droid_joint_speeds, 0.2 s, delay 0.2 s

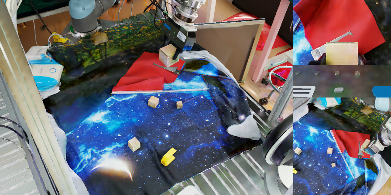R joints 31 -84 108 -101 -111 121, 374 216 64, 2 -41 -91, -100 -5 0, 60. Camera 1196 -382 930, -57 34 -75, 51 86 0

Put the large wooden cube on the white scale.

[0.00, 0.00, 0.00, 0.00, 0.00, 0.00, 0.77]
